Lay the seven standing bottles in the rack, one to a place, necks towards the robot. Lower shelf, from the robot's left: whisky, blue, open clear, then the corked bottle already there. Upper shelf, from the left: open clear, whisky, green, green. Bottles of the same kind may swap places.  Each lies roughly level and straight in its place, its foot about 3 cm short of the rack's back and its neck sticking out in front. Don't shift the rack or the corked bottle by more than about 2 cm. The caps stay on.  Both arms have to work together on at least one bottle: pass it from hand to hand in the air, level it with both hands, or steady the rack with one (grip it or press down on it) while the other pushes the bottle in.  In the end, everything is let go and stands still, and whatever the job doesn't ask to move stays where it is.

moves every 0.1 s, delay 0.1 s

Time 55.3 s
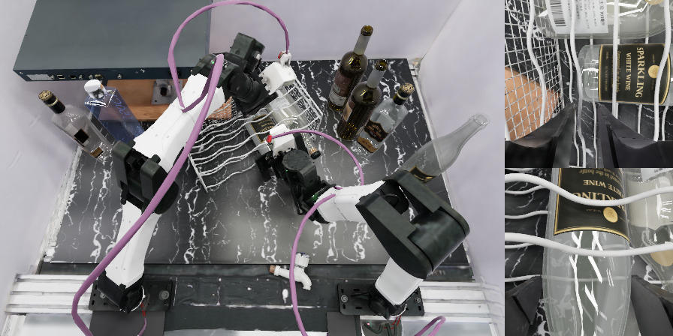C565 R515685348461535585587482546086 L503664370540583538542521411024

L499498503
L500497502
hold
hold
hold
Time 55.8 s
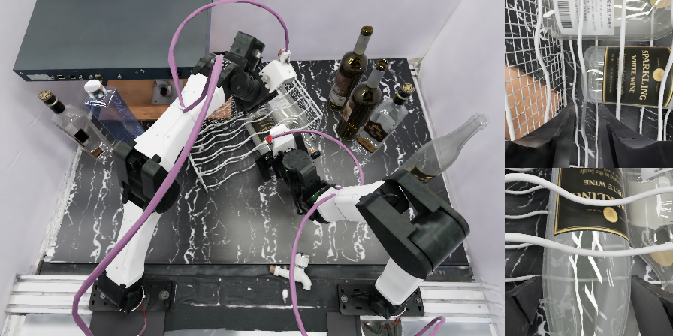C565 R515685348461535585587482546086 L503663371539583540543522413024

L499501498
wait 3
L502503502
R500500501 L504506505500500499500
L506511508
R500501501 L508515510
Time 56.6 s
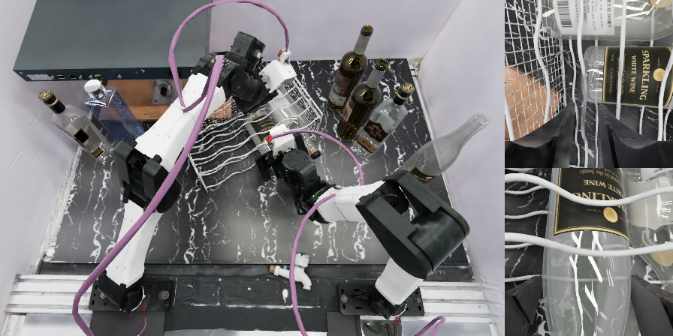C565 R515685348461535585587482546086 L503664371539583540543521413024

L507511509
R500501501 L508509510
R500500501 L507505509
R500500501 L508503510503500498500
L508503509503500498500
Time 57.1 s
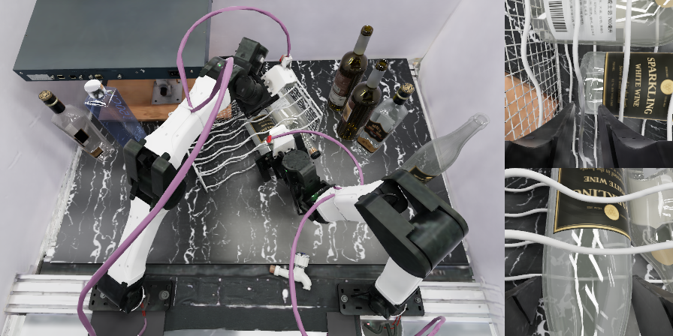C565 R515686348461535585587482547086 L504670373538584538543520412024

L508504509503500498500
L508503509503500498500
R500498501 L508503510503500498500
R500498501 L508503509503500498500
R500498501 L507501508503500498500
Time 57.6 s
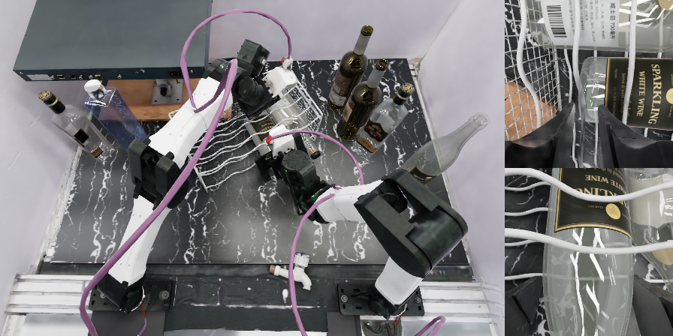C565 R515686347461536585587482547086 L505672374538585538543520412024

R500498501 L506502505
R501498501500500500488 L506502505502500498485
R501499501500500500488 L506502505502500498485
R501499501500500500491 L506502505502500498489
L505502504
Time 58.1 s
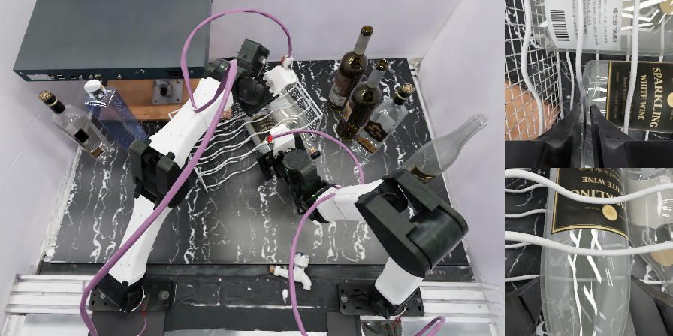C565 R516686348461535585587483547079 L505672375538584539544520412009

L505502504
L503503502
R500499499500500500460 L502504500499501500492
R500500499 L501504499499501500492
L501502500
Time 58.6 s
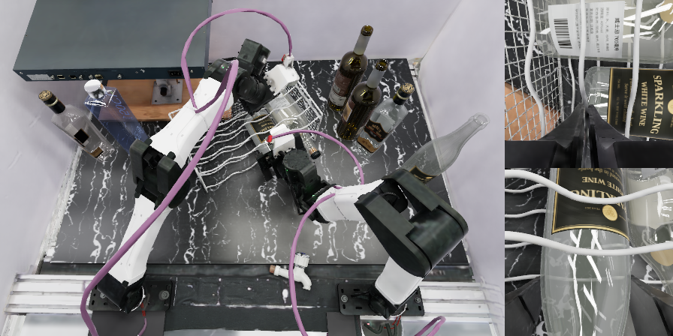C565 R516686348461535585587483547079 L507672376540583540545520413004

L500502500
L500502500
L500502500
L500502500
L500502500
L500502500
hold
L500502500
hold
L500502500
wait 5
R500497500 L501501500
R500495500 L502501500501500501497
R500495500 L502501499
R500495500 L502502498
R500496500 L502502498
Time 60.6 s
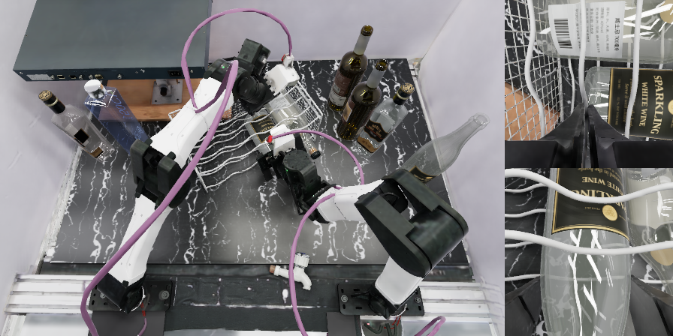C565 R516686348461535585587483547079 L507672376540583540545520413004

R500495500 L501502498
R500496500 L502502497
R500496500 L502502496
R499496501 L503502495
R499496502 L503502494
R499496502 L503502493
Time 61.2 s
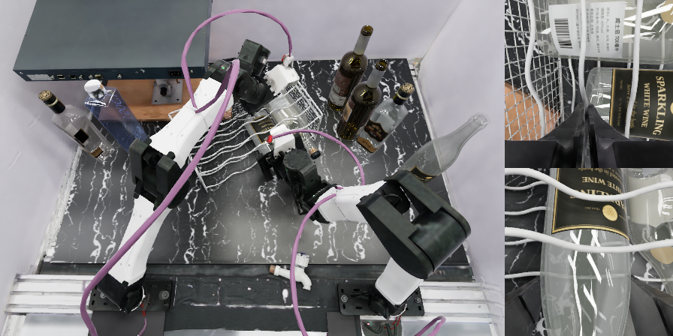C565 R516686347461536585587483547079 L507672376540582540545521413004

R499496502 L503502493
R498496502 L504502492
R498496502 L504502491
R498496502 L504503490
R498496502 L505503489
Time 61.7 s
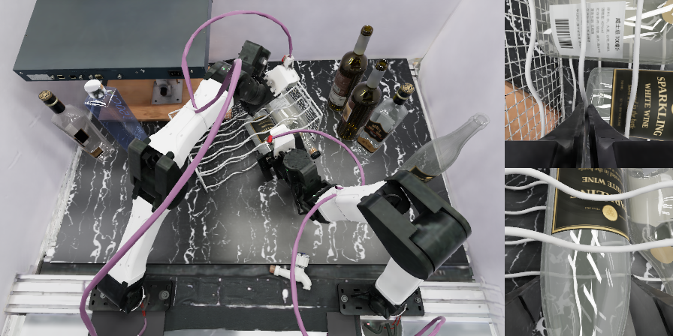C565 R516686347461536585586483547079 L507672376539582542545522414004

R499496502 L505502488
R499496502 L506503487
R499496502 L506502486
R498496502 L506503486
R499496502 L507503485497500500497
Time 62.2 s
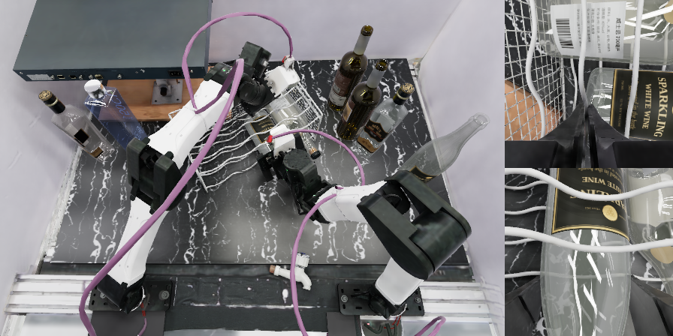C565 R516686347461536585586483547079 L507672376539582543545524414004

R499496502 L507503484496500499497
R499496502 L508503483496500499497
R498496502 L508503482496500499497
R498496502 L508503481496501499497
R499496502 L508503479495501500497
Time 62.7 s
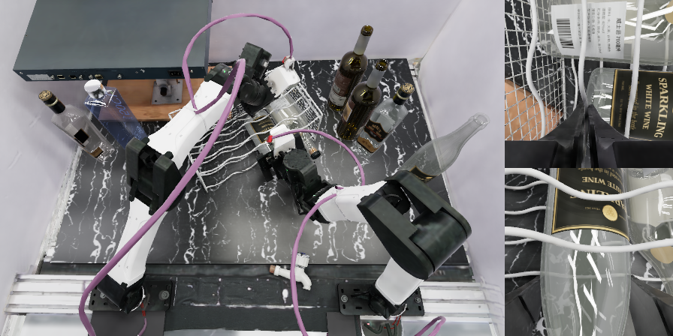C565 R516686347461537585586483547079 L507672376538581544545525414004

R499496502 L508503479495501500497
R499497502 L508503479494501500497
R498497502 L508503480494501499497
R499497502 L508504479494501499497
R499497502 L508503479494501499497
R499497502 L508503479494501499497
